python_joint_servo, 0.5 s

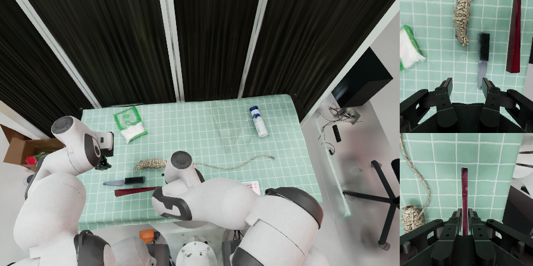R joints 19 1 28 -152 25 159 66, 298 84 103, -3 20 -98, -100 -7 1, 11. L joints 25 -15 -11 -150 -10 133 62, 400 343 193, 0 -8 -100, -100 -9 1, 49. Camera 51 -33 1179, 42 -2 -91, -4 -100 0
right.servo_j([0.339, 0.014, 0.488, -2.657, 0.432, 2.771, 1.154])
right.gripper.move(0.011)
left.servo_j([0.439, -0.265, -0.186, -2.615, -0.173, 2.326, 1.083])
left.gripper.move(0.049)

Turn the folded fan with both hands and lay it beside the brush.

right.servo_j([0.425, 0.129, 0.518, -2.685, 0.348, 2.946, 1.324])
right.gripper.move(0.000)
left.servo_j([0.466, -0.231, -0.138, -2.552, -0.161, 2.286, 1.165])
